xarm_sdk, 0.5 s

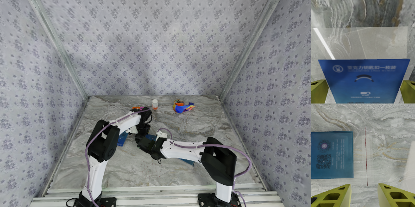R 273 -26 46, 55 -16 -82, -26 -96 1, 28. L 350 67 13, -5 -15 -99, 97 -25 -1, 75. Camera -76 25 811, 68 -3 -73, -3 -100 1
right.set_servo_cartesian([272.8, -25.7, 46.5, 179.6, -34.8, -15.1])
right.set_gripper_position(260)
left.set_servo_cartesian([350.5, 67.5, 13.2, -179.2, 9.3, 75.5])
left.set_gripper_position(683)

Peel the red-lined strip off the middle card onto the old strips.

right.set_servo_cartesian([272.0, -28.7, 38.1, 179.1, -34.4, -14.7])
right.set_gripper_position(256)
left.set_servo_cartesian([348.5, 69.5, 12.4, -178.6, 9.0, 75.5])
left.set_gripper_position(585)
